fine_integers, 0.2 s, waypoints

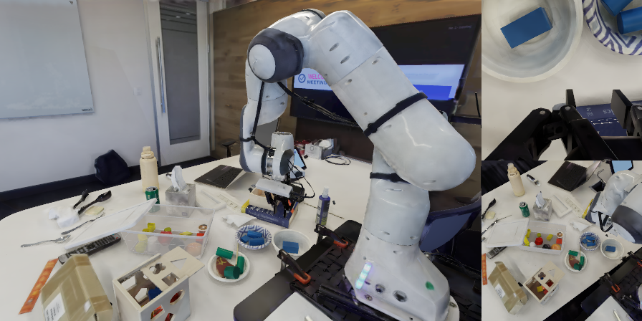R 415 -164 120, -1 -8 -100, 97 22 -3, 42. Camera -98 560 650, 68 -65 -33, -68 -73 3
41453,-16392,11995,19319,24231,-1065,4195

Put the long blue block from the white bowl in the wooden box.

40129,-15854,12266,21644,21567,-1576,4210
